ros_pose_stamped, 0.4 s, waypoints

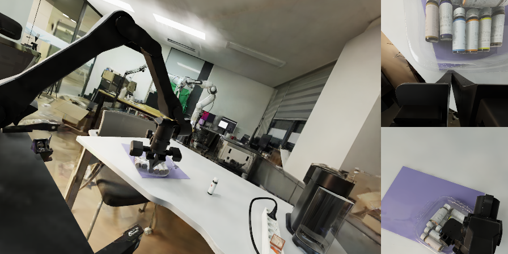R 418 -23 53, 21 17 -96, 87 -48 10, 0. Camera -10 -404 305, 83 55 -9, 54 -75 39
pose: {position: {x: 0.4183, y: -0.0229, z: 0.0531}, orientation: {x: -0.851, y: -0.507, z: -0.134, w: 0.022}}
gripper: {position: 0.0000}

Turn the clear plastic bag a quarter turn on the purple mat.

pose: {position: {x: 0.4120, y: 0.0023, z: 0.0534}, orientation: {x: -0.885, y: -0.447, z: -0.126, w: 0.034}}
